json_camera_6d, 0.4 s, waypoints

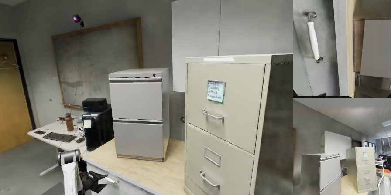R -267 547 1085, 59 -1 81, 10 -99 -9, 59. Camera 779, -5 -97 -23
{"arm": {"position": [-0.267, 0.547, 1.085], "rotation": [-0.804, -0.134, 0.580, 0.101, -0.991, -0.089], "gripper": 0.059}}

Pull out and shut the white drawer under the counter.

{"arm": {"position": [-0.336, 0.598, 1.110], "rotation": [-0.825, -0.075, 0.560, 0.064, -0.997, -0.040], "gripper": 0.059}}
